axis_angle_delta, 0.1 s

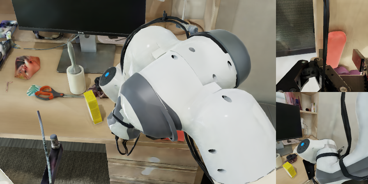R 551 80 34, 3 -52 -85, 97 -20 15, 54. Camera -137 266 936, 70 -10 -71, -14 -99 0

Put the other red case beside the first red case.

position: -0.2 0.1 0.2; rotation: 0.84 0.54 -0.09 0.2
